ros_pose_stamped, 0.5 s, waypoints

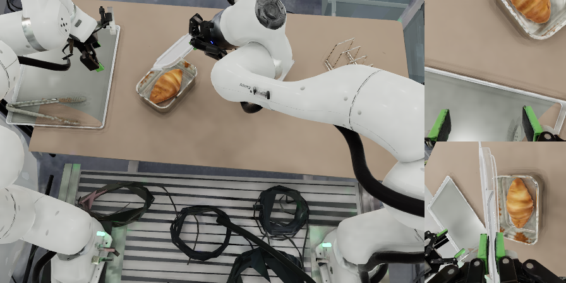R 480 72 249, 35 47 -81, -51 -63 -59, 6. L 498 368 130, 5 -21 -98, -96 -27 1, 74. Camera -149 10 1114, 37 1 -93, 5 -100 1
right_pose: {position: {x: 0.4798, y: 0.0722, z: 0.2488}, orientation: {x: -0.898, y: 0.314, z: -0.094, w: 0.294}}
right_gripper: {position: 0.0058}
left_pose: {position: {x: 0.4977, y: 0.3683, z: 0.1300}, orientation: {x: 0.793, y: -0.599, z: 0.083, w: 0.070}}
left_gripper: {position: 0.0737}

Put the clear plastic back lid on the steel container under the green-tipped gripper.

right_pose: {position: {x: 0.4782, y: 0.1493, z: 0.2386}, orientation: {x: -0.898, y: 0.282, z: -0.100, w: 0.324}}
right_gripper: {position: 0.0000}
left_pose: {position: {x: 0.4993, y: 0.3726, z: 0.1295}, orientation: {x: 0.780, y: -0.615, z: 0.088, w: 0.076}}
left_gripper: {position: 0.0739}
